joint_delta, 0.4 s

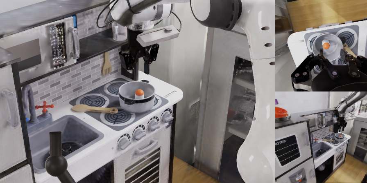R joints -16 25 -3 -97 1 122 -11, 630 -219 133, 0 0 -100, 19 98 0, 53. Camera -245 697 809, 60 -62 -51, -72 -69 0

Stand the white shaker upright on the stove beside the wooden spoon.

R493542501492506558490501
